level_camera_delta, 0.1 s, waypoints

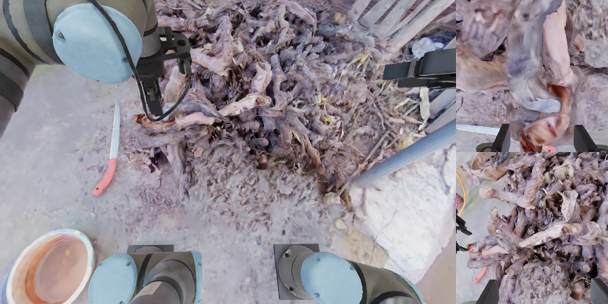R 281 222 256, -59 61 53, 81 49 33, 88. L -188 390 344, -14 99 5, 27 8 -96, 64. Camera 803, 1 89 45, 100 -1 0

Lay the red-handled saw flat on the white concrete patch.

R500500500500500500500 L419506421506460502499
